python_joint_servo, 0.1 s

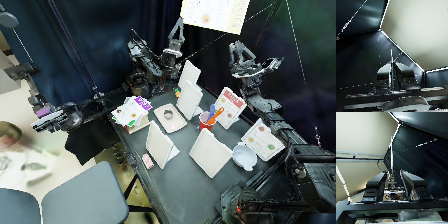R joints -37 -7 22 155 74 -81, 171 -64 538, -4 66 75, 48 67 -57, 35. L joints -8 22 -24 153 112 -125, 38 80 601, 46 35 82, -48 -68 55, 1. Camera -306 -332 772, 37 53 -77, 82 -58 0
right.servo_j([-0.652, -0.119, 0.385, 2.704, 1.289, -1.419])
right.gripper.move(0.035)
left.servo_j([-0.142, 0.376, -0.424, 2.675, 1.946, -2.181])
left.gripper.move(0.001)

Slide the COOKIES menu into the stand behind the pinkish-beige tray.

right.servo_j([-0.648, -0.113, 0.373, 2.699, 1.289, -1.418])
right.gripper.move(0.036)
left.gripper.move(0.000)
